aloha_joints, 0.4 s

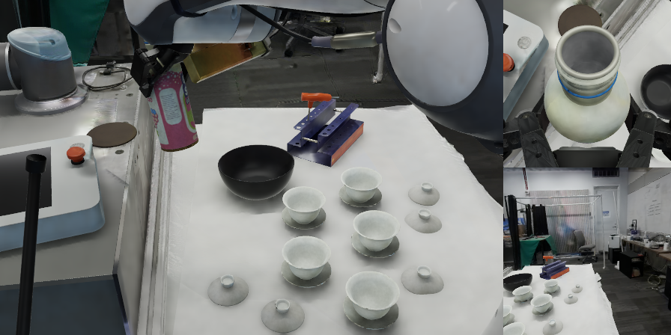R joints 20 2 15 -112 11 146 -21, 563 404 357, 36 40 -84, 74 -67 -1, 66. Camera -253 203 732, 83 6 -55, 5 -100 -4
[0.340, 0.036, 0.263, -1.958, 0.185, 2.540, -0.358, 0.78]

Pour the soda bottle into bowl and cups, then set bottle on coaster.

[0.415, 0.263, 0.253, -1.680, 0.005, 2.604, -0.145, 0.31]
